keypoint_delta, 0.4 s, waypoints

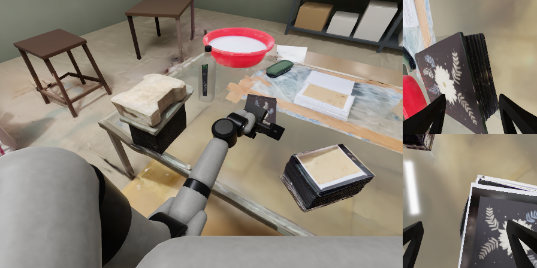R 583 421 171, -22 84 49, 92 1 40, 88. L 195 488 534, 46 68 57, -42 73 -53, 56. Base. Camera 561, 0 71 70, 100 0 0

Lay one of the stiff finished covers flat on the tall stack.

R500500500496500498504500502 L491543485552408567509429512
